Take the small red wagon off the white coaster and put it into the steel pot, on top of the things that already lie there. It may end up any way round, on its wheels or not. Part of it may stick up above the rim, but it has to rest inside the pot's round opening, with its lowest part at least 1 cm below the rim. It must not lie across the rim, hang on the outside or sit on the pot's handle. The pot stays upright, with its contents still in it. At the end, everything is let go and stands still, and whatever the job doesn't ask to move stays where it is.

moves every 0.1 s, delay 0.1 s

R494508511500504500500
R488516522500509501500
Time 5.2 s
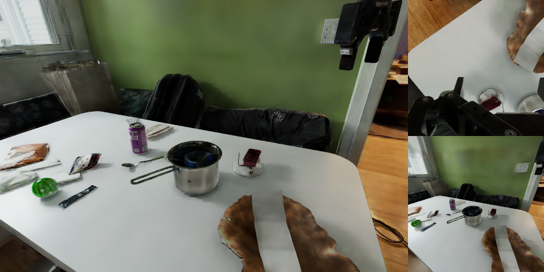C525 R575518353506600503414507450087e661431274

R482524533500513501500
R484520529500511500500
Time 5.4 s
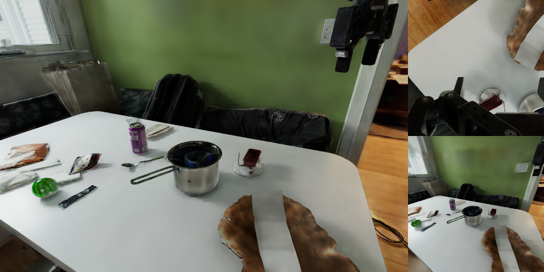C525 R573520355505600503412506454087e660431275

R481521532500511500500
R478519535500513500500
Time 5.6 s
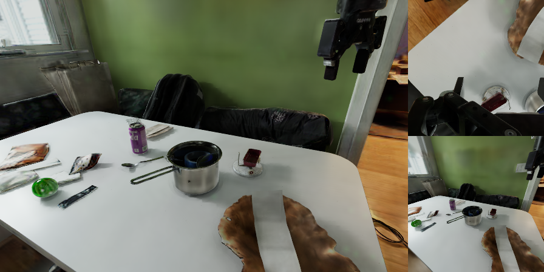C525 R572524359505600502409505459087e656429279

R475521540501514501500
R480515533501511500500
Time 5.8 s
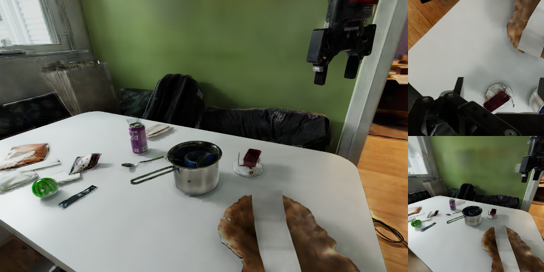C525 R569527363504600502407505464087e652429283

R479517535501511500500
R478518537501513500500
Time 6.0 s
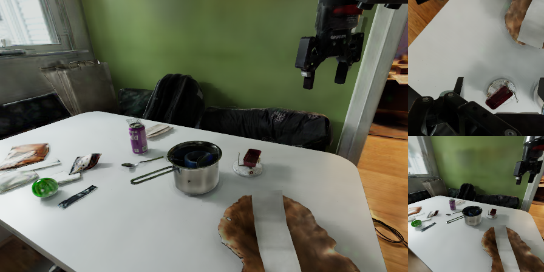C525 R567530367504600501405504469087e648428287

R476521541501514500500
R481517534501511499500
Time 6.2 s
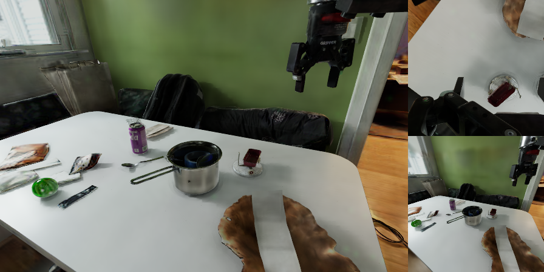C525 R565533371503600501403503475087e645428291

R479519535501511499500
R478520538501512500500
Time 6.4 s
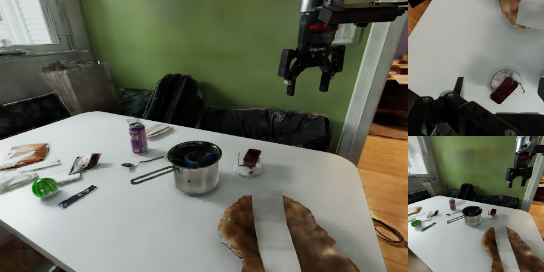C525 R562536375503600500402503481087e641428296

R475522541501514500500
R480517534501511500500
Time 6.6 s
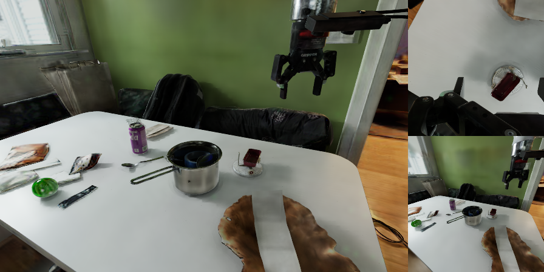C525 R560539379503600500401503487087e638429301

R479519535501511500500
R478521537501513500500
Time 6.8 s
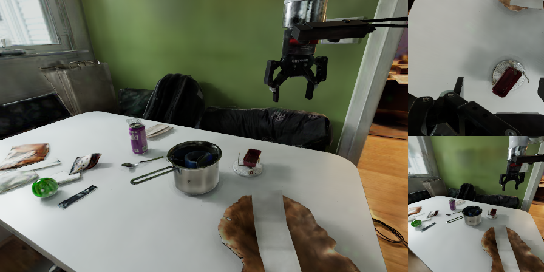C525 R558543383503600500400503492087e635430306

R476524541502514500500
R481519534501511500500
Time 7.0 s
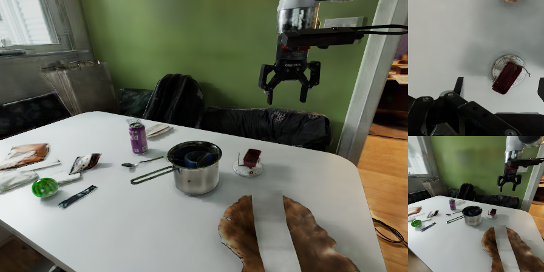C525 R555546387503600500400503499087e632431311

R481523534501511500500
R481526535501513501500
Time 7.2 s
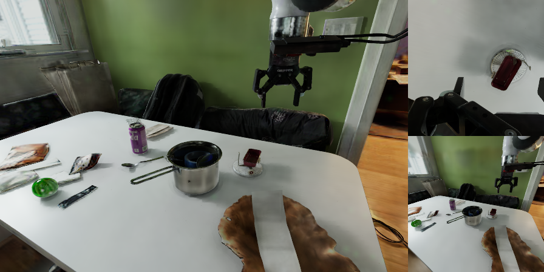C525 R553549391503600499400503504087e629433315

R480530538502514501500
R484524531502511500500
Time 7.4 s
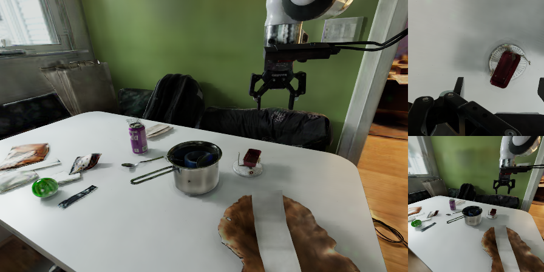C525 R551553395502600499401502510087e627435319

R485528530501511500500
R484531529501513500500
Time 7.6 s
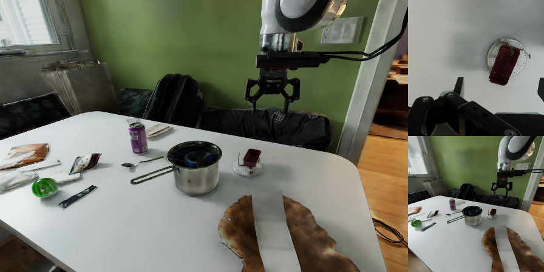C525 R549558398502600499401502516087e624438324

R484534530502514501500
R486529526502511500500
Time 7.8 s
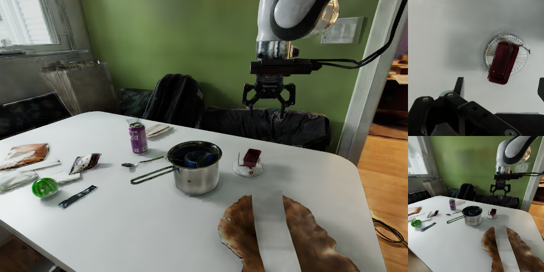C525 R548562401501600498402501522087e622440327

R488527522502509500500
R488523518502508500500
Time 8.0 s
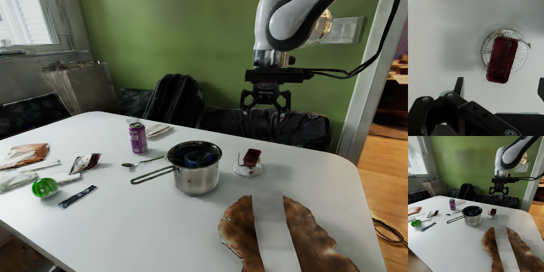C525 R546567404501600498404501527087e620443331

R489520516502508500500
R490517515502507500500
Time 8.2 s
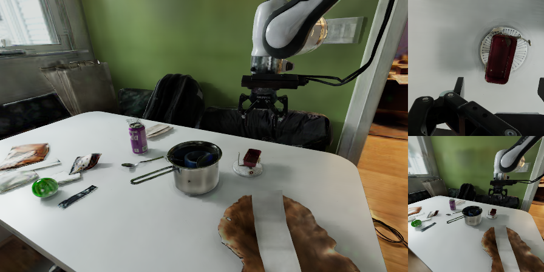C525 R545571405500600498405501531087e618445333

R492514514502506500500
R493511513502505500500
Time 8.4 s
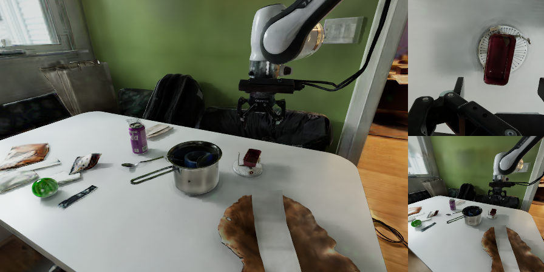C525 R545574406500600498406501534087e617447335

R493509512502504500500
R493508511502504500500
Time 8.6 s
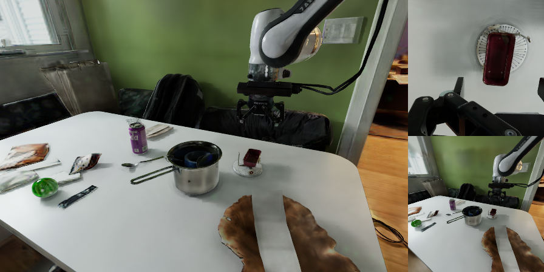C525 R544576407500600498407501536087e616448336

R493508511502504500500
R493509511502504500500
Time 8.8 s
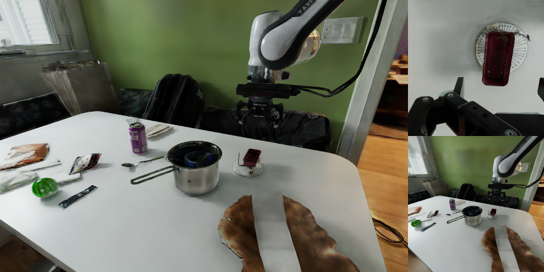C525 R544577408500600498407501538087e616449337

R494506510502503500500
R495504509502502500500
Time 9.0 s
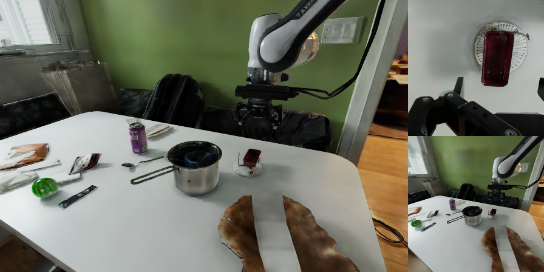C525 R544578408500600498408501539087e615449337

R495501508
R496499508
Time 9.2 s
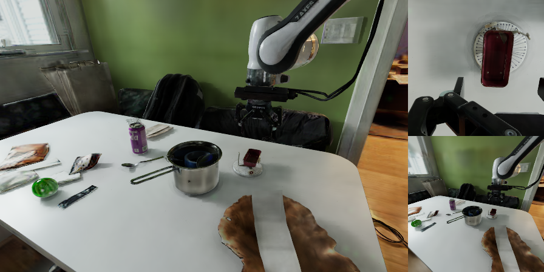C525 R544579409500600498408500539087e615450338

R496499507
R496499507
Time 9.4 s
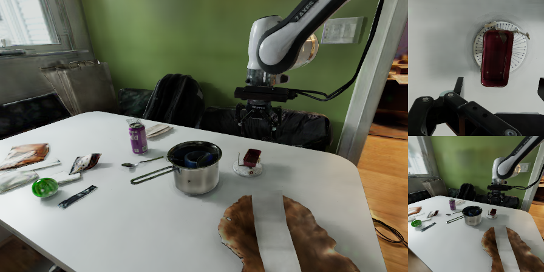C525 R544579409499600498408500539087e615450338

R496499506
R497500504
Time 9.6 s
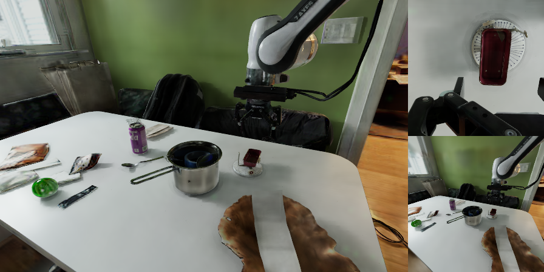C525 R543579410499600499408500540087e614450338

R499501503
hold
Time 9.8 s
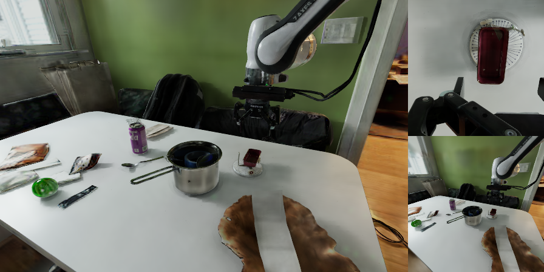C525 R542579410499600499408500540087e614450338

hold
hold
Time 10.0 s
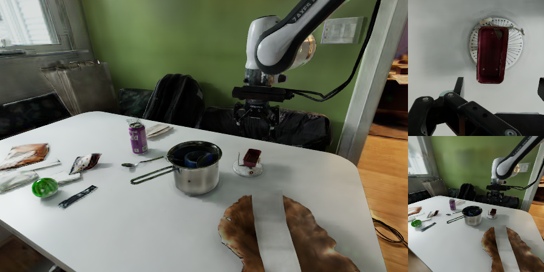C525 R542579410500600500408500540087e614451338

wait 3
R499513495
R498528492500501500500
R498527492
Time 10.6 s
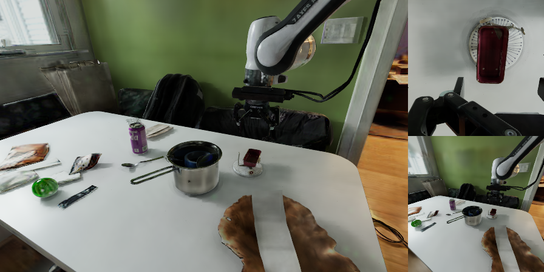C525 R542580411500600500409500540087e613451339

R500533491
R501531493
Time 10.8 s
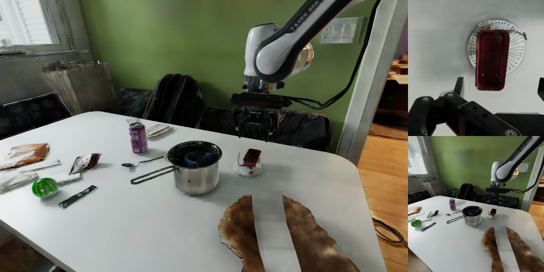C525 R541585409500600500409500541087e612453340

R502529494500501499500
R503520495
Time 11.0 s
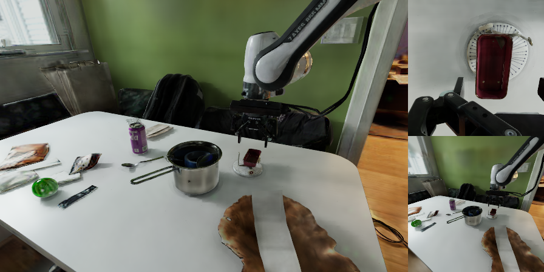C525 R541588409500600500409500541087e611455341

R502517496
R502514498
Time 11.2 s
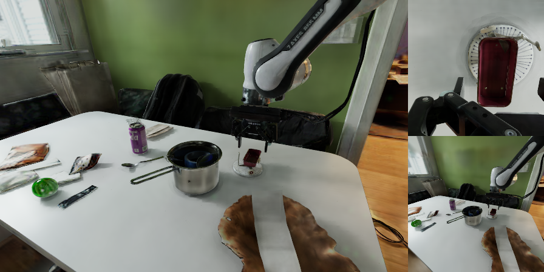C525 R541593408500600499409501541087e609457342

R502513499
R502513499
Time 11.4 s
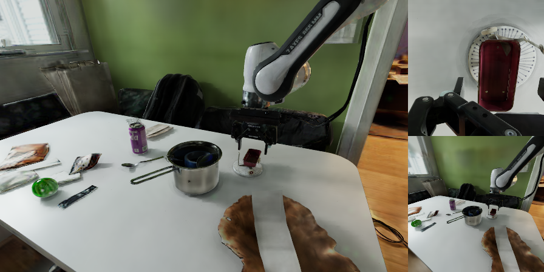C525 R541595408500600499409501541087e609458343

R501512499
R501511499
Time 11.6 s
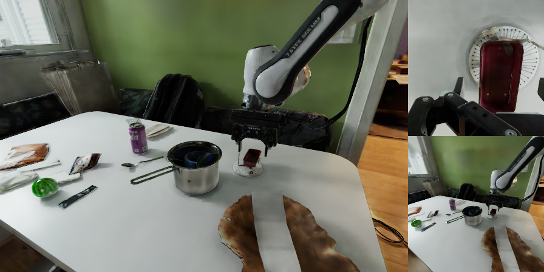C525 R542597408500600499409501541087e608459343

R500510500
R500510500
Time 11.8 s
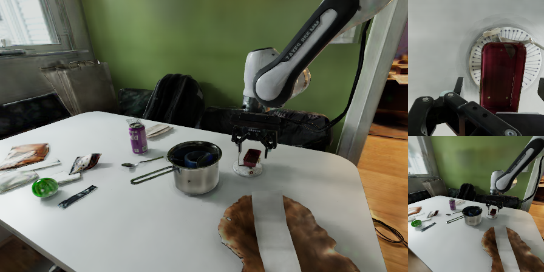C525 R542599407500600499409501541087e608459344

R500507501
R500505501
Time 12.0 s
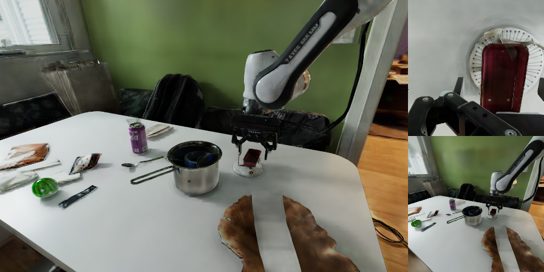C525 R542600407500600499409501541087e608460344

R500502501
hold
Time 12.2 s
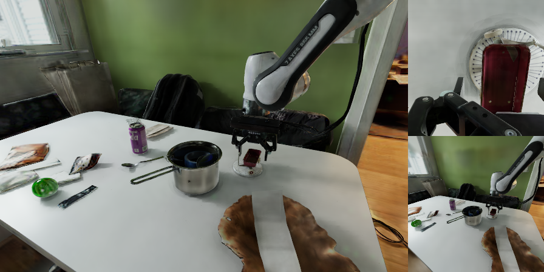C525 R542601407500600499409501541087e607460344

hold
hold
R500501500500501500460
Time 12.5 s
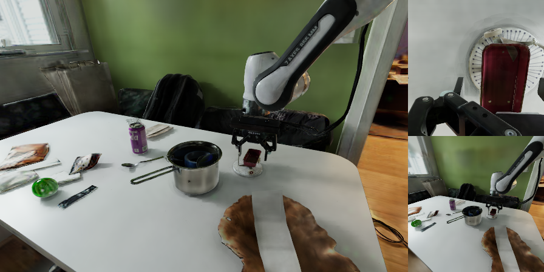C525 R542601407500600499409501542087e607461344

R500501500500500500460
R500501500500500500460
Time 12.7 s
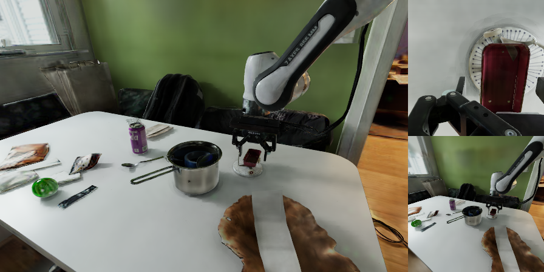C525 R542601407500600500409501542079e607461344

R500500500500500500460
R500500500500500500460
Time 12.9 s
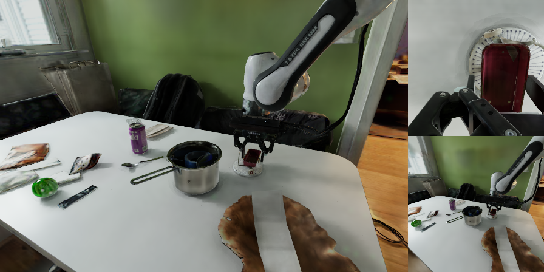C525 R542601407500600500409501542059e607461344

R500500500500500500460
R500500500500500500460
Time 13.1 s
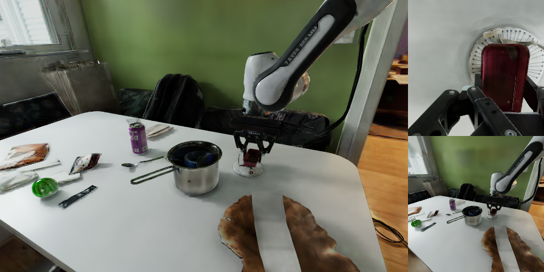C525 R542601407500600500409501542050e607461344

R500500500500500500460
R500500500500500500460
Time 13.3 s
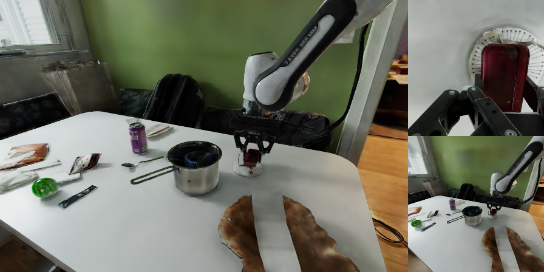C525 R542601407500600500409501542050e607461344

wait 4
R500477500
R500454500
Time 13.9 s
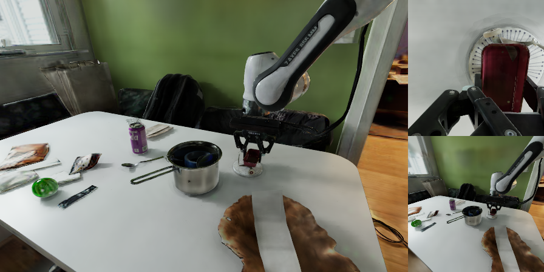C525 R542601408500600500409500542050e607460344

R497433498
R496418493
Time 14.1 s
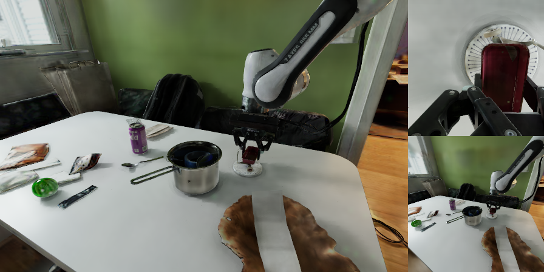C525 R540597409499600501409499542049e608459343

R488414485498500499460
R479418479497500499460
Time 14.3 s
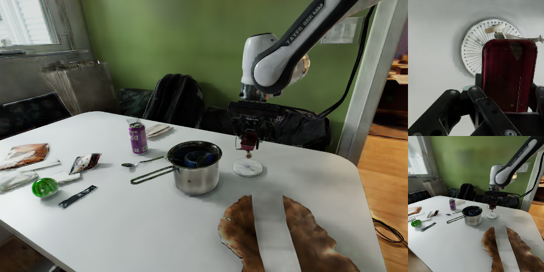C525 R539586411500600503409499541048e610455340

R471437474497501499460
R466455473496501500490
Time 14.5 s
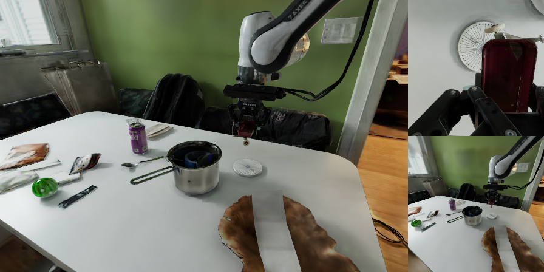C525 R535574409500600503409498541048e611450336

R464469474496501500490
R462482475495501499490
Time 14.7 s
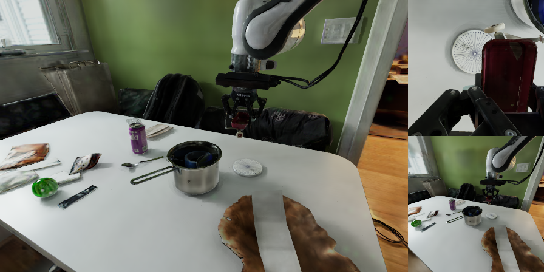C525 R529567406499600504409498541048e611449333

R459489477495501499490
R455494479496501499490
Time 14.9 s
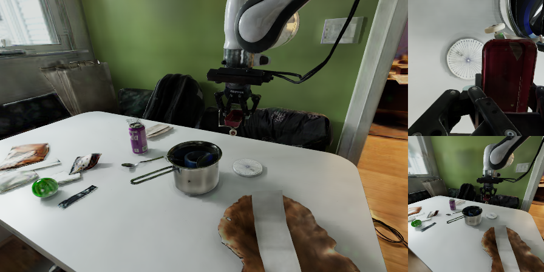C525 R524564403499600504409498541048e609449332

R467499485496500499490
R467502487496500499490
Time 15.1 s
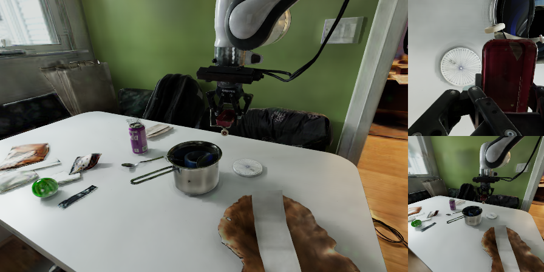C525 R517563400499600503409498542048e607451332

R465503487496500499490
R462502487497501499490
